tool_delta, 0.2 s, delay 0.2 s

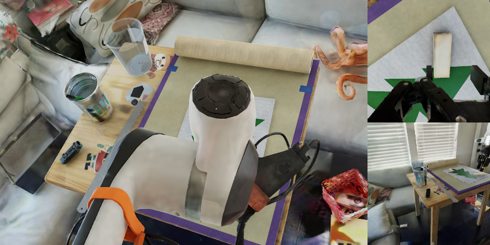R -63 653 275, -10 99 10, -79 -2 -61, 55. Camera 724, -19 82 54, 97 22 0

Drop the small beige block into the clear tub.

R501492498501501499501
